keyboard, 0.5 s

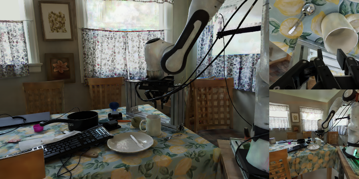R 121 251 938, 12 95 29, -93 0 37, 32. Camera 416, -1 17 99, 100 3 0

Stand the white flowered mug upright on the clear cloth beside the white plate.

esc
